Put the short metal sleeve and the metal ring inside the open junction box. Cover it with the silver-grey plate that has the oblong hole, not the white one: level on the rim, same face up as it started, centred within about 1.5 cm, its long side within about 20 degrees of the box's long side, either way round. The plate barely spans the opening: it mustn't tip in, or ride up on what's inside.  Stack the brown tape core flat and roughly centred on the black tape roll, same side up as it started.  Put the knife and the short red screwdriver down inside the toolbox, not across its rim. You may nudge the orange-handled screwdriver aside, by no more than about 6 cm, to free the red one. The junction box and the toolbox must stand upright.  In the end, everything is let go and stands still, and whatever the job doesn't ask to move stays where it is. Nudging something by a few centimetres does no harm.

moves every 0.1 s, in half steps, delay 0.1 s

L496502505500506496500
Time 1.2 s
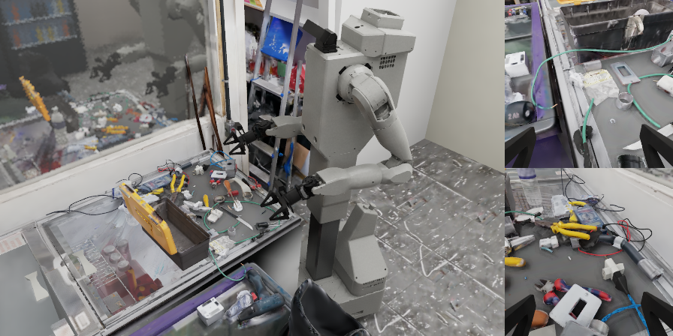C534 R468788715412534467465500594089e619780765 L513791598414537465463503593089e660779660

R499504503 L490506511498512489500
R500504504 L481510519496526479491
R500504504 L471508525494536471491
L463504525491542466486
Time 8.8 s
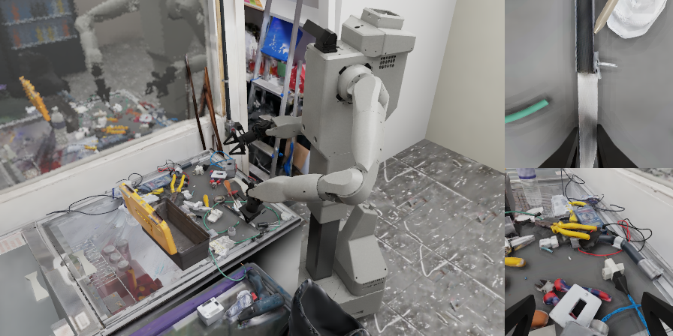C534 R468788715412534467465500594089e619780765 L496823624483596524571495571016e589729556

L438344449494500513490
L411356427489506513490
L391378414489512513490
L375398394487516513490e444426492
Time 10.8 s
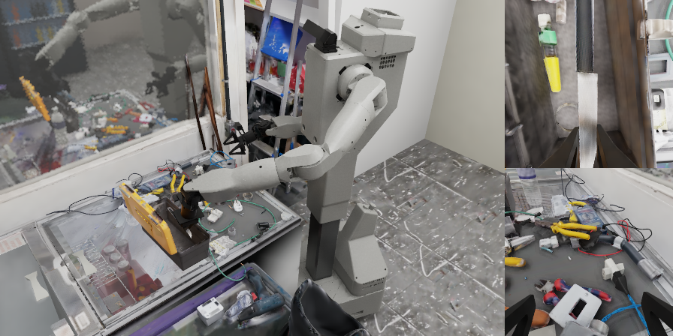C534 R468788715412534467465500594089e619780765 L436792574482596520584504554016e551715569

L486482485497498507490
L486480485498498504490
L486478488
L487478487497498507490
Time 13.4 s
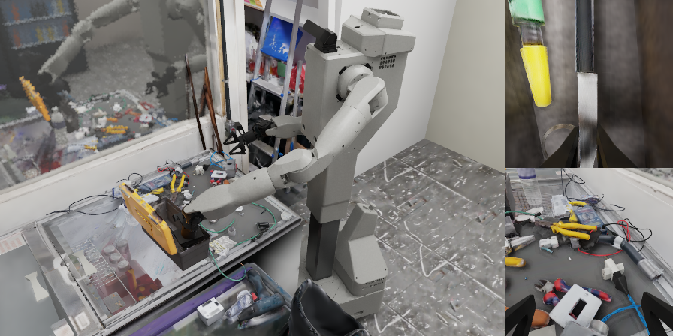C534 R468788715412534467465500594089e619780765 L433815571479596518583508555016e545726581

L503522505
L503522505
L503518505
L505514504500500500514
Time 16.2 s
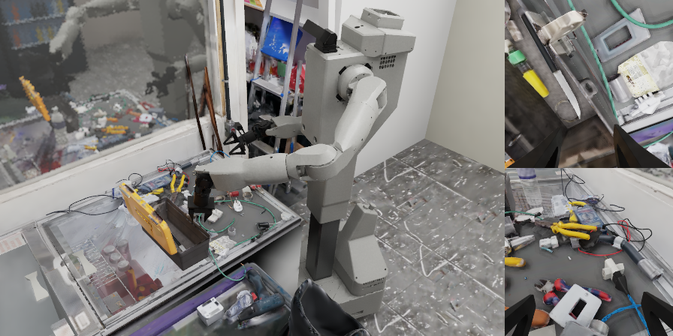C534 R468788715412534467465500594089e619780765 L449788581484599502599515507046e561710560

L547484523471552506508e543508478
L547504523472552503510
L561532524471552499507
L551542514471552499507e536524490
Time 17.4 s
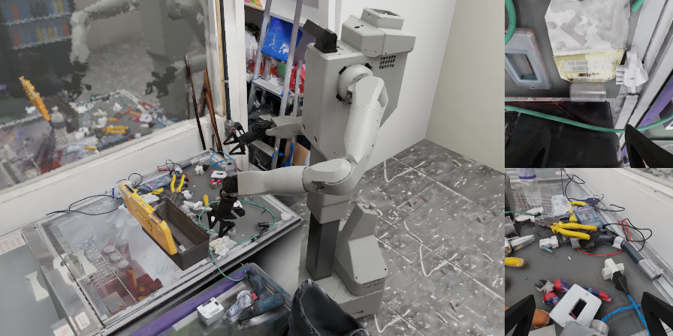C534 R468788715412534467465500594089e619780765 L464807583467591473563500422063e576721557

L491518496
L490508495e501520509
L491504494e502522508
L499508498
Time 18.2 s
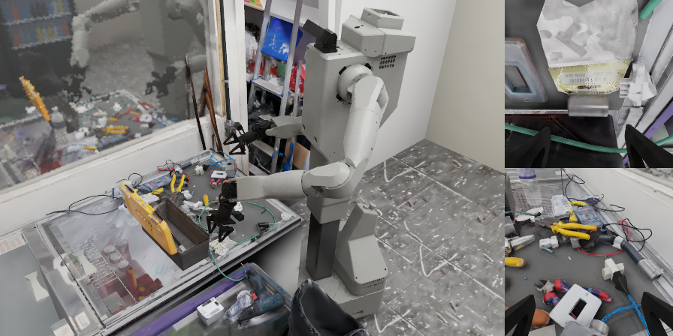C534 R468788715412534467465500594089e619780765 L462811582467591474563500422063e576726559

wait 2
L491512494
L487524489
L482530490
L487534494
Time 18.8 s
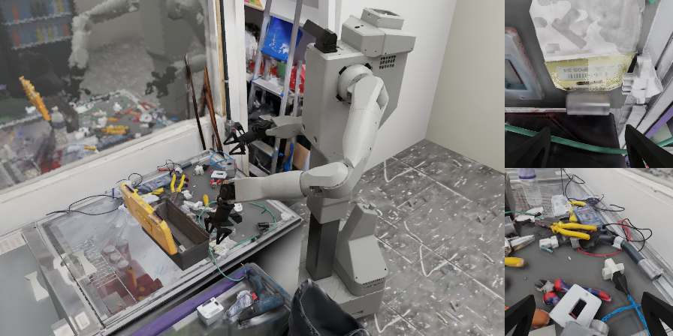C534 R468788715412534467465500594089e619780765 L460813580467590473563500422063e574727560

L495526499
L496522498
L494520494
L493520492e496518512
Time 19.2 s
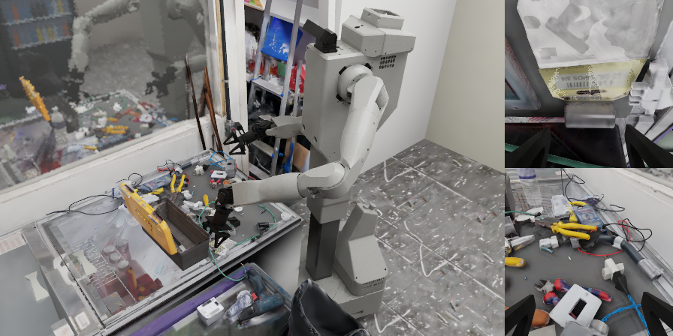C534 R468788715412534467465500594089e619780765 L458817579467591473563500422063e572729562

L498516497e499516510
L501520502
L497516499
L493514497
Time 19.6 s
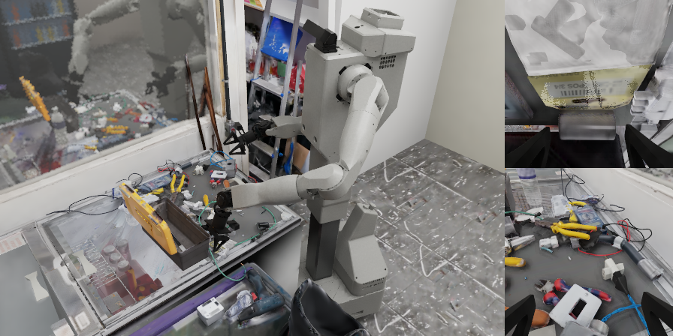C534 R468788715412534467465500594089e619780765 L457820578467591473563500422063e572731564

L493514497
L496514498
L500508500500498500477
L503506501500498500477
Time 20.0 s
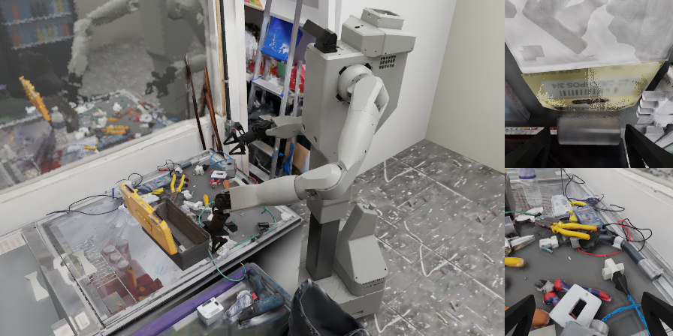C534 R468788715412534467465500594089e619780765 L456822577467591473563500422058e571732565

L503504501500500500487
L503504501500500500494
L503504501500500500494
L503504501500500500494
L503504501502500499504
L503502501
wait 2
L506486506
L513468511
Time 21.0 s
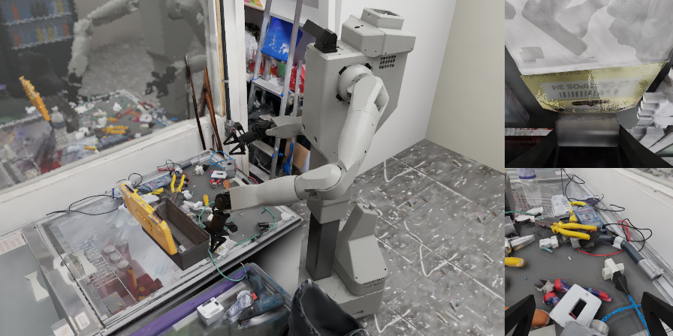C534 R468788715412534467465500594089e619780765 L456822577467590473563500422047e571731564

L525436522
L533412524
L511404549505496504500
L481404577513492506500
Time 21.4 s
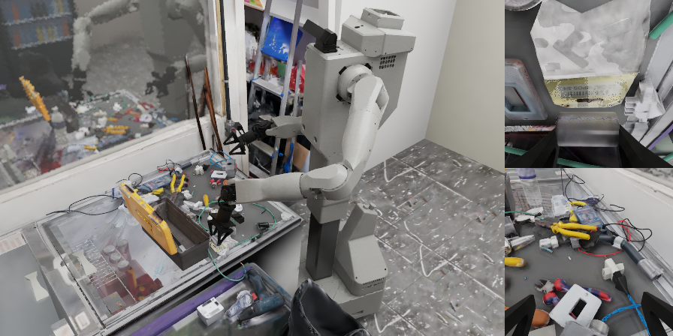C534 R468788715412534467465500594089e619780765 L463814584470592474563499422047e574729562

L443436607523490507500
L414466632529490508500e431536556
L400484636529490506500e417546576
L404494626528488504500
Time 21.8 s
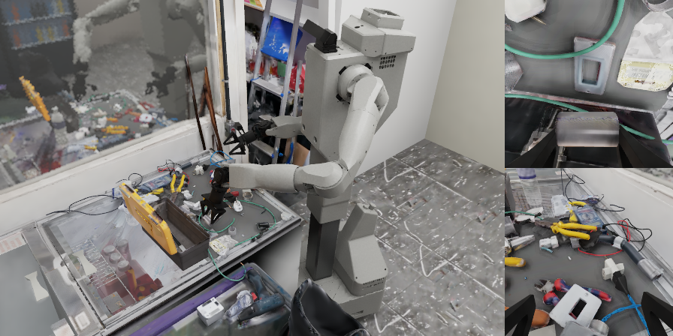C534 R468788715412534467465500594089e619780765 L451801602467593486569514429047e567730566

L405498609525488503500
L399492596524490504500
L404492573518492503500
L413494553514494503500
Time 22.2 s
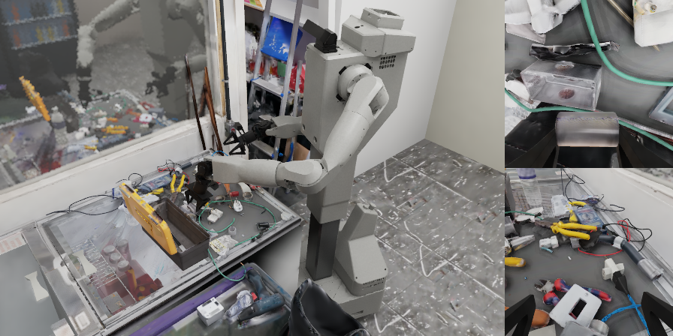C534 R468788715412534467465500594089e619780765 L434803621466594499575526439047e553736581

L443506530508498502500
L470518516
L490522499
L495518491
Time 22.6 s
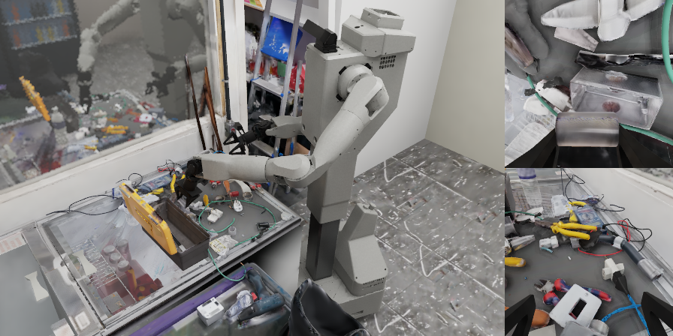C534 R468788715412534467465500594089e619780765 L424805629465593504575531441047e544738591

L498512497
L499508498
hold
L496496498
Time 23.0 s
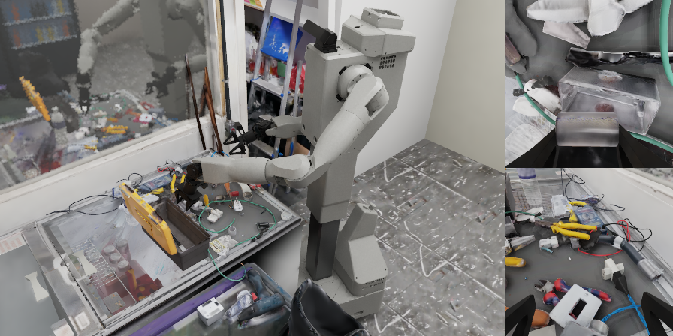C534 R468788715412534467465500594089e619780765 L424808627465594504576530442047e545738591

L496494498
L496494498
L496494498
L497496499
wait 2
L498516501
L498528504
L500534504
L502530511
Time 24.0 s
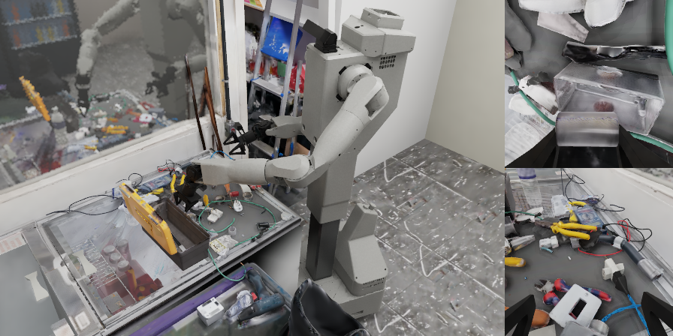C534 R468788715412534467465500594089e619780765 L423810626464593503575531442047e544739592

L503522510
L500516504
L498514504
L498516504
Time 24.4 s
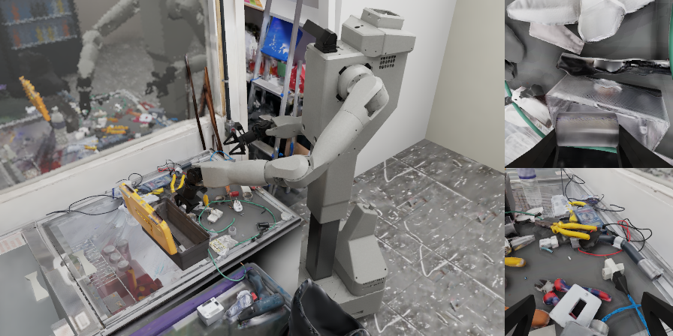C534 R468788715412534467465500594089e619780765 L423814627465593503575531442047e544740594

L498518508
L500518507
L501514506500502500514
L502506503500502500509
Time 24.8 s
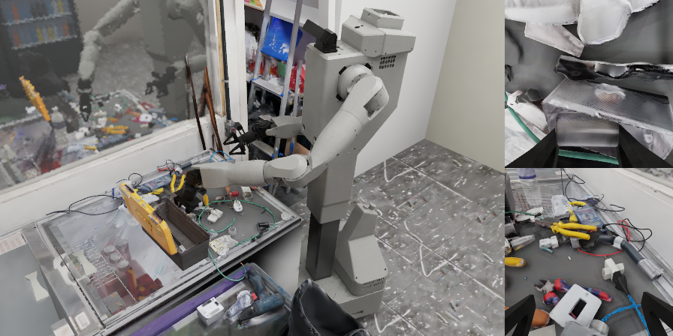C534 R468788715412534467465500594089e619780765 L422817627464593503575531442048e543741596

L503504501500500500506
hold
hold
L504504502
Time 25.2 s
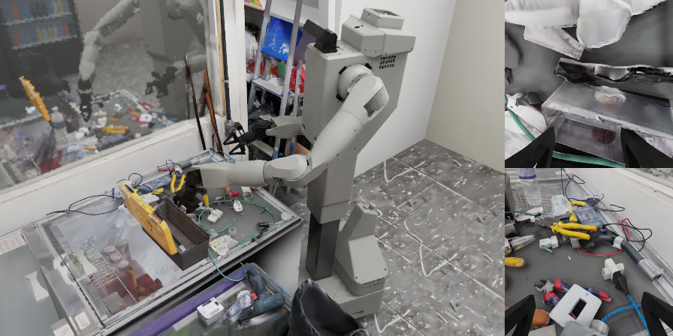C534 R468788715412534467465500594089e619780765 L422817628464593503575531441056e543741596

L503502501
hold
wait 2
L498484497
L495470491
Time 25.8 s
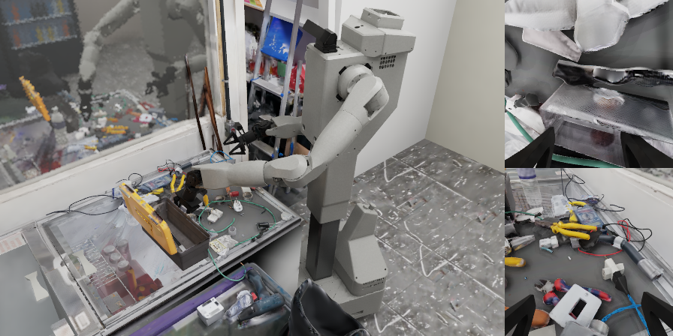C534 R468788715412534467465500594089e619780765 L423817628465593503575531441056e544741595

L508434502499500498500
L521404511495500496500
L557414486492500495500
L590442459489500493500
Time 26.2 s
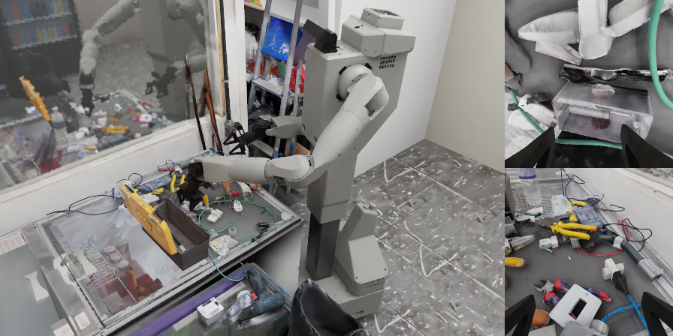C534 R468788715412534467465500594089e619780765 L427807630468595501575526440056e546739590

L623484432487498487500
L637514421485498483500
L637522426488498484500
L632514432489498486500e593502437
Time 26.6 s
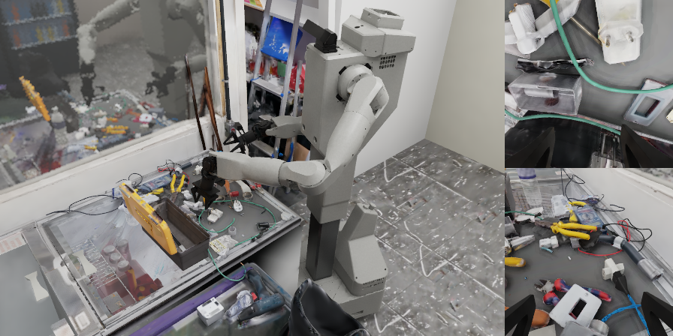C534 R468788715412534467465500594089e619780765 L449802619475597492577515438056e558736576

L618506440488500488495e584500446
L608508443488500488495
L586518457492498491500
L565526465493498492500
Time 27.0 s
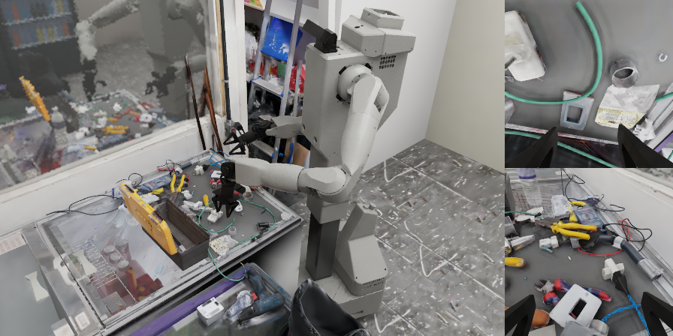C534 R468788715412534467465500594089e619780765 L471804608484597485578503438051e574735565

L537534480
L517538494
L504528502
L498520501
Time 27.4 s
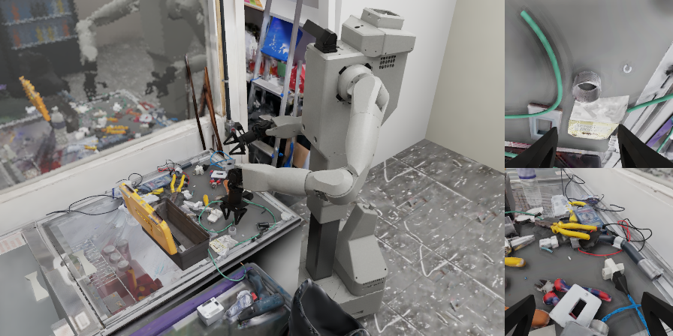C534 R468788715412534467465500594089e619780765 L478810604487597482578499438051e579735563

L497512499
L500510500
L499506503
L499504503
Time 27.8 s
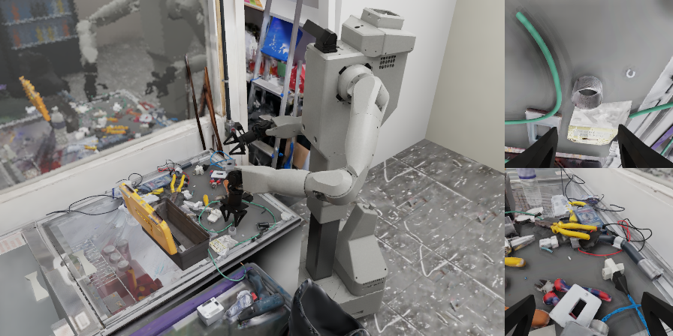C534 R468788715412534467465500594089e619780765 L478812604486597482578499438051e579736563

hold
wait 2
L500518500500494500500
L499530503500490500500
L501534506500490500500
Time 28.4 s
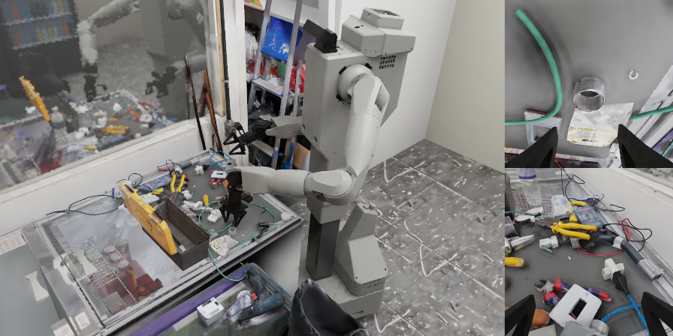C534 R468788715412534467465500594089e619780765 L478814604486597481580500440051e579737564

L504524507
L502516503
L499514498
L498514497
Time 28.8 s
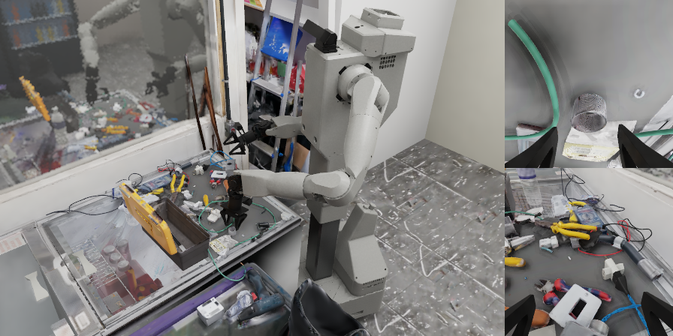C534 R468788715412534467465500594089e619780765 L478818605487597481582500443051e578739566

L500516500
L501518502
L501516502
L501512502
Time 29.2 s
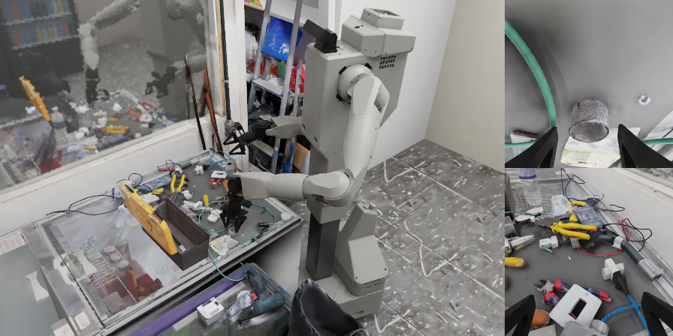C534 R468788715412534467465500594089e619780765 L478821604487597481582500443051e578740566

L501506502500500500474
L498500501500500500474
L500498500500500500486
L500500500500500500494
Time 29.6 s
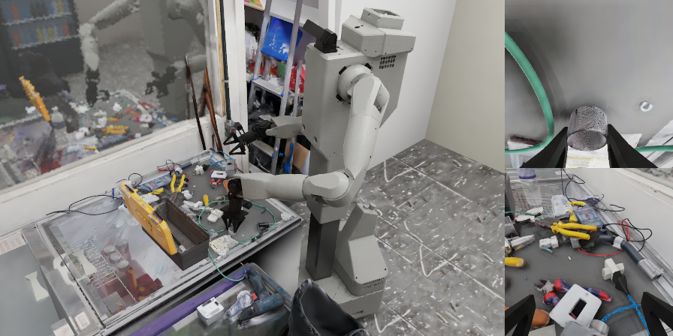C534 R468788715412534467465500594089e619780765 L478823605487597481582500443032e578741567

L500500500500500500493
L500500500500500500493
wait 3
L500498500500500500504
L498484497
L494468494500500500490
L496430493
L493394500501500502504
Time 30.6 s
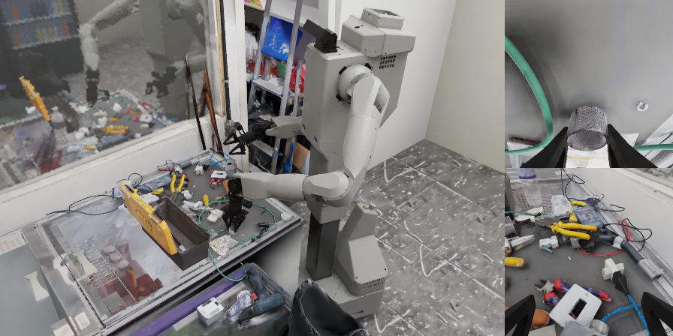C534 R468788715412534467465500594089e619780765 L479821606489598481582498443032e577740567

L452388510499500498500
L416404523495500491500
L384444552493500488500
L368468580494502487500
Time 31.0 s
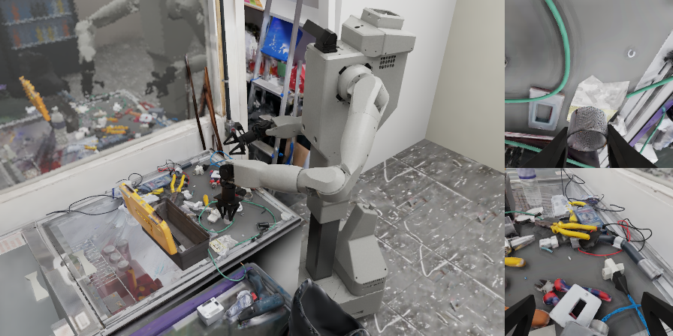C534 R468788715412534467465500594089e619780765 L471803604495597477583492445032e570735568

L362484581492502484500e347486619
L355490574490500480500e339474640
L349492571490500480500e339466654
L336484569491500482500e338456676
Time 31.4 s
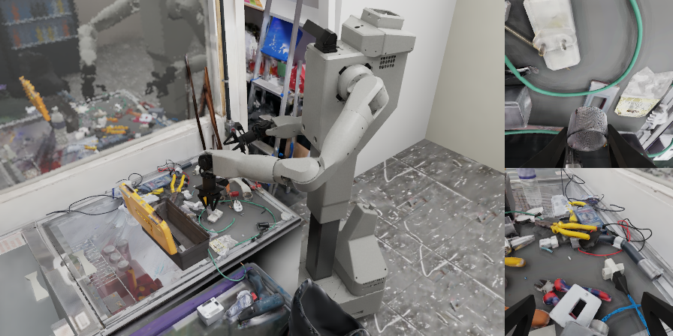C534 R468788715412534467465500594089e619780765 L453802616501597475581484444032e549734583

L345492561492500486500e354456675
L357502557493500488500e369460681
L389512549495500491500e397470654
L419526544497502495500e425480627
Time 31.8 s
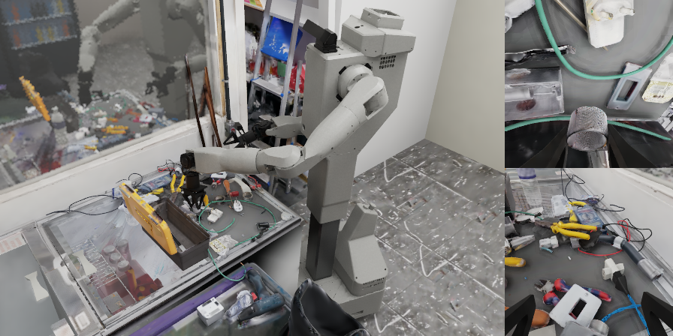C534 R468788715412534467465500594089e619780765 L438803619507596471581478445032e535731598

L448526534e450488591
L473520521e472494554
L490510511
L499504498
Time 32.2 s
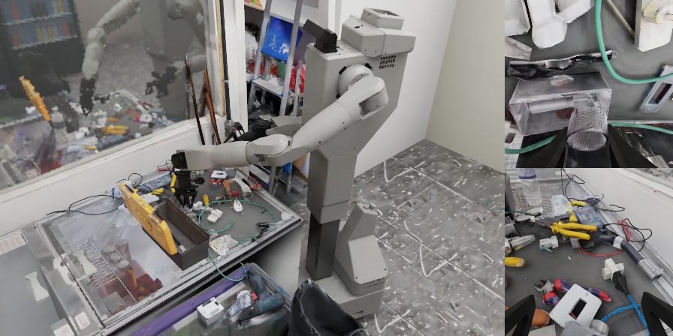C534 R468788715412534467465500594089e619780765 L429808627508595470579476444032e526730613

L500500488
L500500493
hold
hold
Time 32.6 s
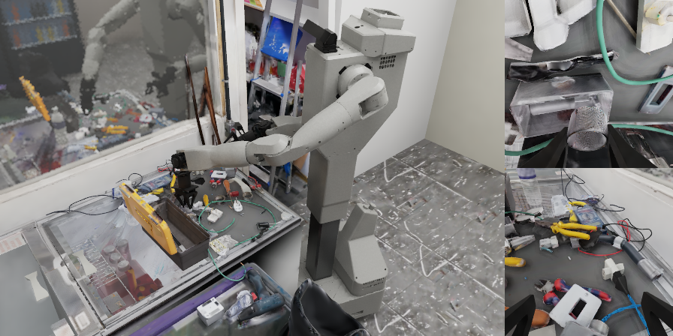C534 R468788715412534467465500594089e619780765 L429808626509595471579476444032e526730614

hold
L500512493
L503522489500502500500
L504518491
L505518497
L506520499
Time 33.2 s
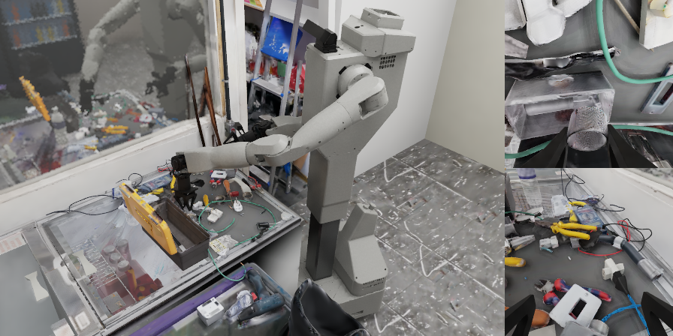C534 R468788715412534467465500594089e619780765 L429810624508595471579476444032e526730614

L505520497
L506520499
L505520497
L506518499
